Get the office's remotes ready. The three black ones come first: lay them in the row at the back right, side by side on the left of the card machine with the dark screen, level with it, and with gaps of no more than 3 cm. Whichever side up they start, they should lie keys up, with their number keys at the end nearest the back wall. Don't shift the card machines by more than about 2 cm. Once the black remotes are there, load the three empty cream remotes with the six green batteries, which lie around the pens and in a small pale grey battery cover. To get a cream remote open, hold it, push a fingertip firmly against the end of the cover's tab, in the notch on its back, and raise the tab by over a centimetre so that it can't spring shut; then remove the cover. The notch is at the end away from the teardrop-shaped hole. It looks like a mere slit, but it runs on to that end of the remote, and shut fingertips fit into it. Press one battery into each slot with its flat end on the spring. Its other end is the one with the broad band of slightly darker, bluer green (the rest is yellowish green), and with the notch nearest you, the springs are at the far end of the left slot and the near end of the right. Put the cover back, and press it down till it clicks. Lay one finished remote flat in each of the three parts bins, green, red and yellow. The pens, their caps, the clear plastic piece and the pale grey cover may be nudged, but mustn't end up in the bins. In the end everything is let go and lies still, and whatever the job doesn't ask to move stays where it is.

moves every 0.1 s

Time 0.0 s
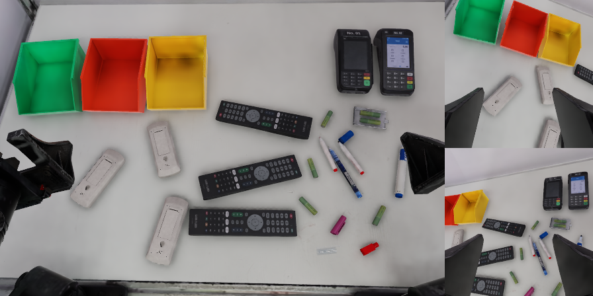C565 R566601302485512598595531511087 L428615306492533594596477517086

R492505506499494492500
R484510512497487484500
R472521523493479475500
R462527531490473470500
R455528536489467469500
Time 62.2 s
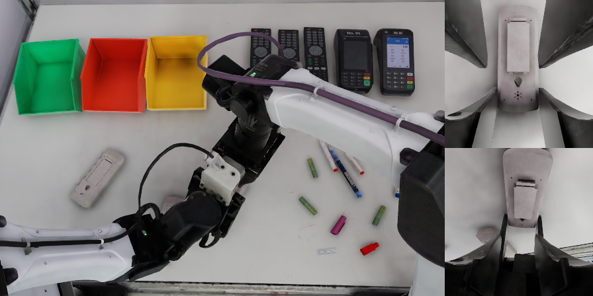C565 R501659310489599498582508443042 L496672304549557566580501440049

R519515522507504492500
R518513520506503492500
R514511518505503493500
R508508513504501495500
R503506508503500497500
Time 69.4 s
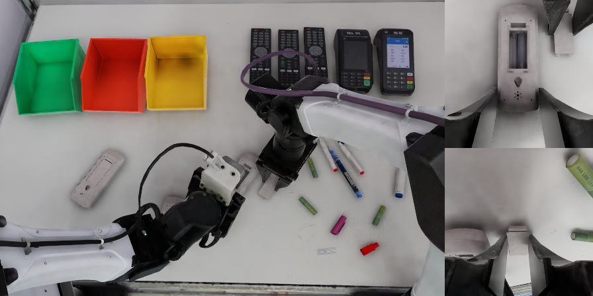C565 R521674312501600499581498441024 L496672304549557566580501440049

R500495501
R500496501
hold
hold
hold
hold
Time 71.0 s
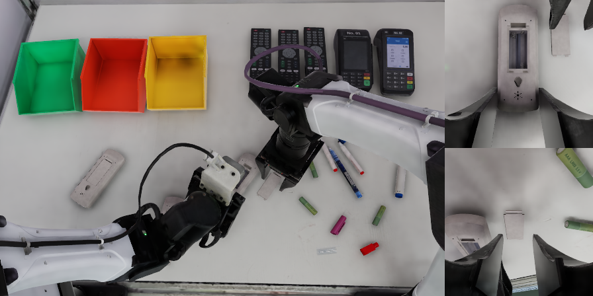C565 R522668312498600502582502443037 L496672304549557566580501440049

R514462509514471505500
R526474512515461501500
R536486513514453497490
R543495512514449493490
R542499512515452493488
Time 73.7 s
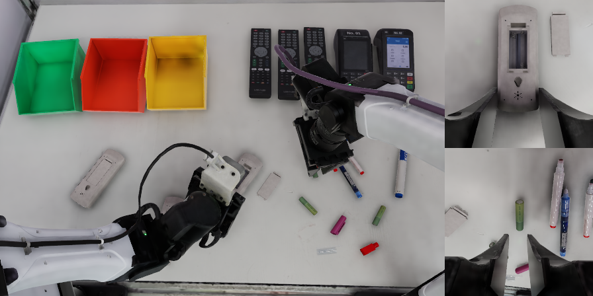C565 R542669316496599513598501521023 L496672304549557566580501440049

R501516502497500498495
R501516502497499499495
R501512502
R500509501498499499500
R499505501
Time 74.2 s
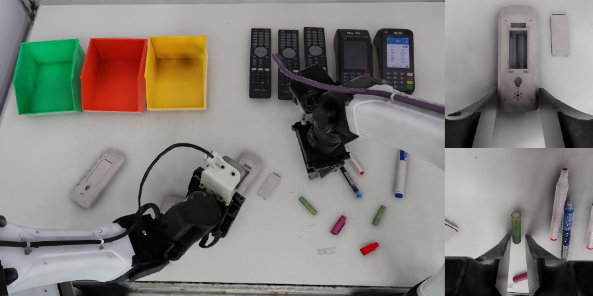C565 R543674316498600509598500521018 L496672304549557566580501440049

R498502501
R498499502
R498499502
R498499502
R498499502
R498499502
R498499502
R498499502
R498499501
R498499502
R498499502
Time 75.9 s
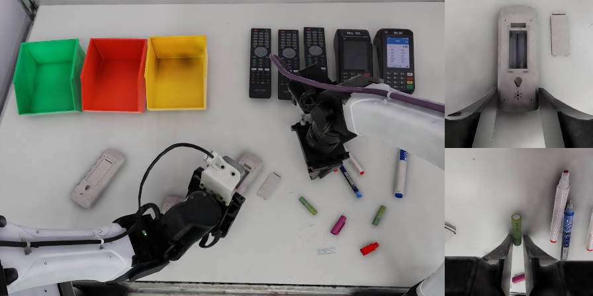C565 R543674316499600508598499522013 L496672304549557566580501440049

R499499501501501501493
R499499500501500501494
R499499501501501501495
R499499500501501501495
R499499500501501501495
R499485499503500502504
R500471498506501504500
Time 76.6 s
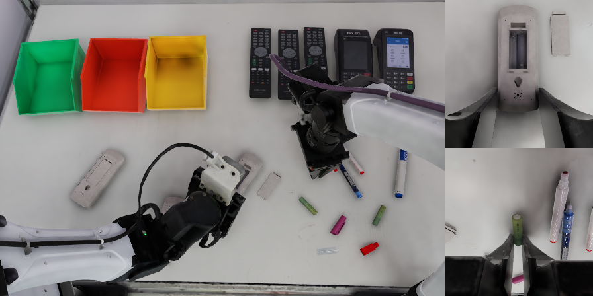C565 R543674317499600510598499522009 L496672304549557566580501440049

R499461491505508506500
R499455483503514507500
R485462476493526508500
R472472472484535509500
R457480473476542509500
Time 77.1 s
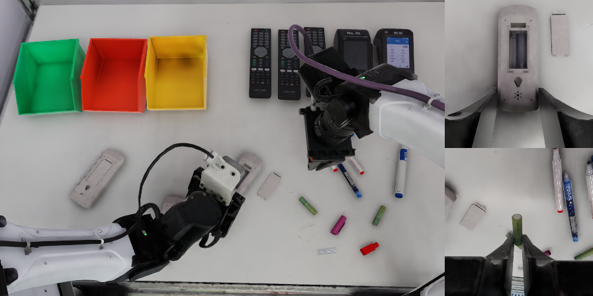C565 R538660316490598516600510499009 L496672304549557566580501440049

R446484475473546510500
R446491475470546509500
R449494474470546508500
R449499477474537504500
R445504479478528501500
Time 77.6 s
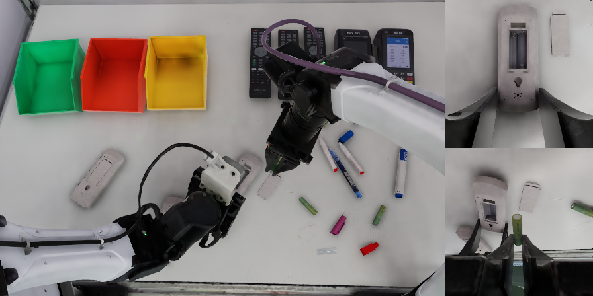C565 R517657313481598498586516451009 L496672304549557566580501440049

R449509484483517498500
R456513486486510497500
R470511490490507496500
R479507492492505496500
R487504492493503496500
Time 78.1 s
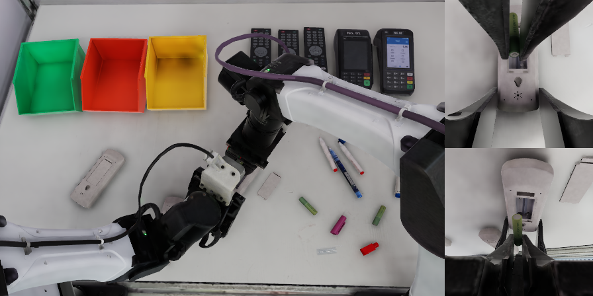C565 R501661312480598492580512442009 L496672304549557566580501440049

R490503492494501496500
R496503490494501496500
R500502489494501496500
R502501488494501496500
R503501489495500496500
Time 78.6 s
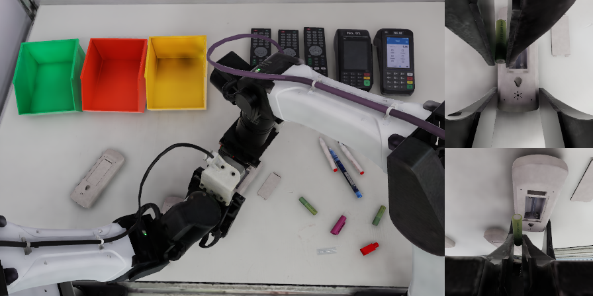C565 R498662313480598492580511441009 L496672304549557566580501440049

R503501489495500497500
R503501489495500497500
R503501490495500497500
R502501493496500498500
R501501496
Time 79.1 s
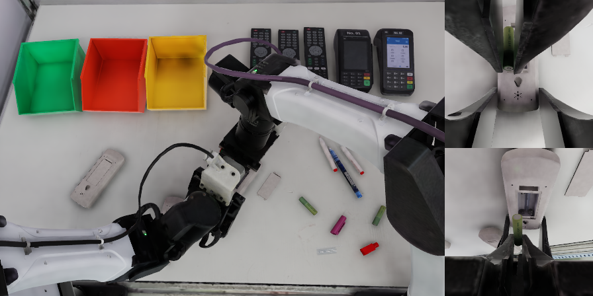C565 R499662310482598488580507440009 L496672304549557566580501440049

hold
hold
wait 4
R499506501500501498500
R499512501499502497500
R500517500498502496500
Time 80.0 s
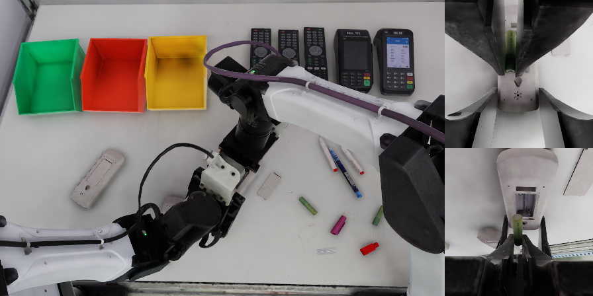C565 R499664310483598486579505439009 L496672304549557566580501440049

R501520499498502495500
R501516500499501496500
R501513501500501496500
R500509502
R500506503502500498500
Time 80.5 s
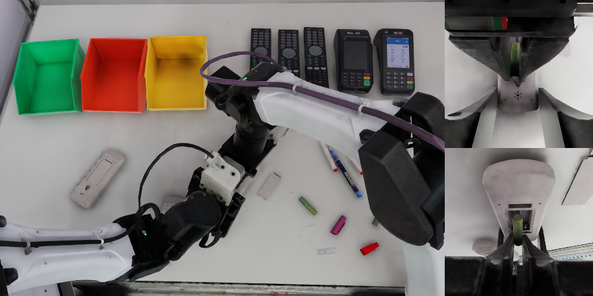C565 R499669308487597482579499438009 L496672304549557566580501440049

R501503505
R503503507503499499500
R504503508503499499500
R505503509503499500500
R506503511503500500500
R507503511503500500500
R506503510
R507503509
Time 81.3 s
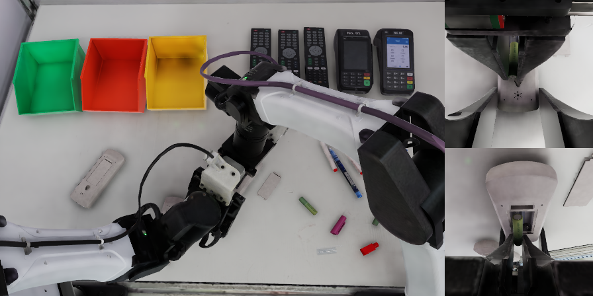C565 R499669309487597482578500438009 L496672304549557566580501440049

R506503508
R506503508
R506503508
R506503508
R505503507
R504503504
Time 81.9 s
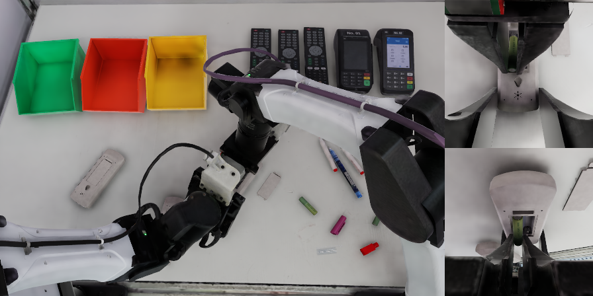C565 R500669311486598484579501438009 L496672304549557566580501440049

R502502501
R501502499
R501501498
R501501498
R502501498
R501501498
R501501498
R501501498
R501501498
hold
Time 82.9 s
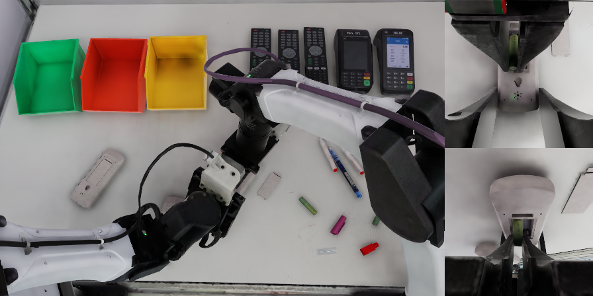C565 R500669311487598484579501439009 L496672304549557566580501440049

hold
hold
R500500500500500500518
R500500500500500500518
R500500500500500500515
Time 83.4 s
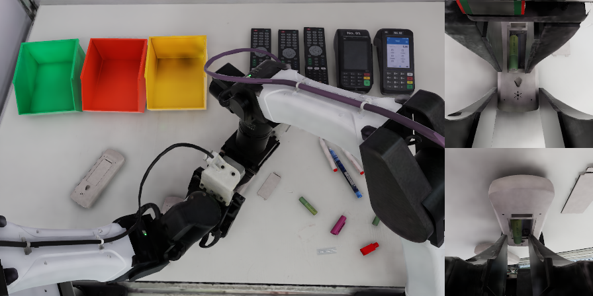C565 R500669311487598484579500439026 L496672304549557566580501440049

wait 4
R500490500502500501500
R500480500503500503500
R502479501503501502500
R503478502504502501500
R497479497505501500492
R492481492505500499492
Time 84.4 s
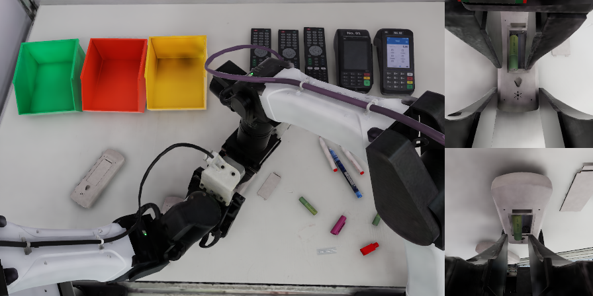C565 R501668311487598487579502439022 L496672304549557566580501440049

R489486488504500499494
R487490485503499499500
R490493488502500500490
R495497492502501500490
R498499495501501500490
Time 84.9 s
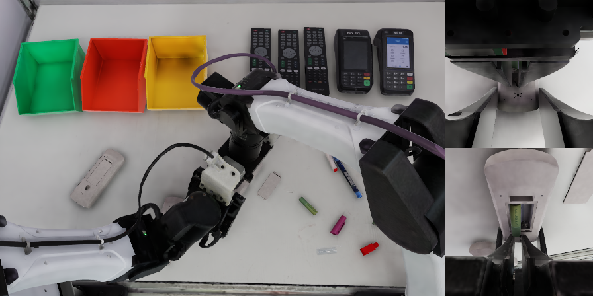C565 R498669307491599487580500440007 L496672304549557566580501440049

R498498497
R497496498
R498495499
R499495498
R499495498
R499495498
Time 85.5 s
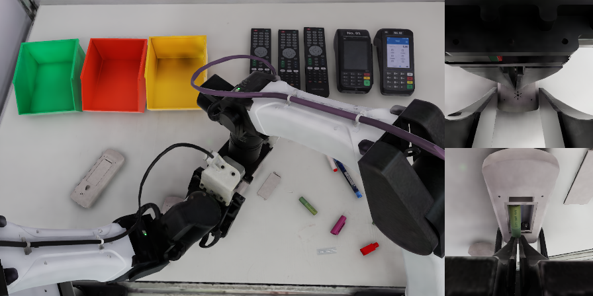C565 R498669307491599488580500440002 L496672304549557566580501440049

R499496498
R498496499
R498496499
R498496500
R499496500
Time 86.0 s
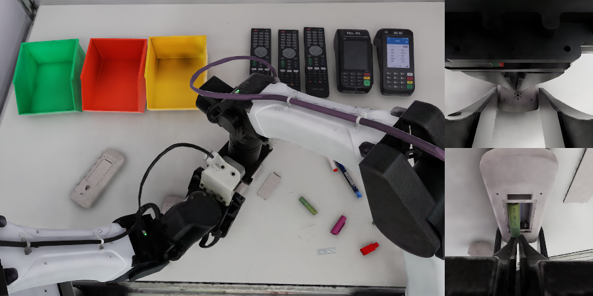C565 R498669306491599489580500440002 L496672304549557566580501440049

R499496501
R499496501
R499497501
R499497500
R499498500
R499498500
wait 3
R501500503
R502500505501499501500
R503501508
R504501509
R505501510
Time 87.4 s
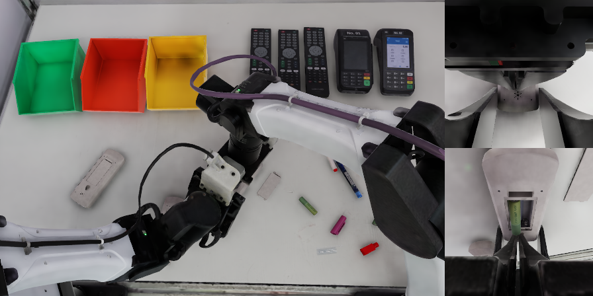C565 R498669307490599489580501440002 L496672304549557566580501440049

R506502512
R506503514
R506505513
R506506513
R506507514
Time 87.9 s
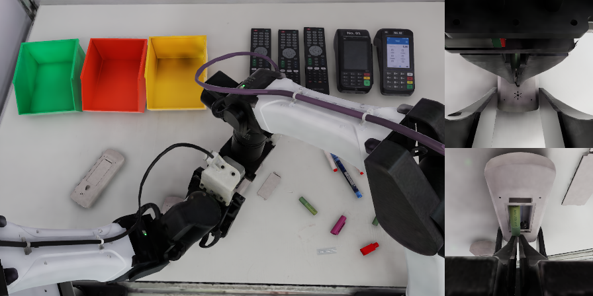C565 R499668308489599488580502440002 L496672304549557566580501440049

R506508514
R506508514
R505508513
R505508513
R505508513
